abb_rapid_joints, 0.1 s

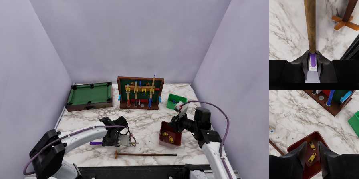R joints -6 50 41 -30 -40 -27, 257 -231 181, 66 58 -48, 66 -75 -1, 31. L joints -48 90 58 -58 -4 44, 187 156 55, 5 6 -100, -100 3 -5, 14. Camera -96 -5 840, 68 -2 -73, -2 -100 1
T_ROB_R: MoveAbsJ [-6.1,49.6,41.4,-30.1,-40.4,-27.1], vmax, fine, tool0;
T_ROB_R: g_MoveTo 31.1;
T_ROB_L: MoveAbsJ [-48.0,90.0,57.8,-57.6,-4.0,43.6], vmax, fine, tool0;
T_ROB_L: g_MoveTo 13.9;

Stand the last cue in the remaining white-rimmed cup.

T_ROB_R: g_MoveTo 32.1;
T_ROB_L: MoveAbsJ [-47.2,84.8,57.9,-47.7,-1.7,38.0], vmax, fine, tool0;
T_ROB_L: g_MoveTo 0.0;
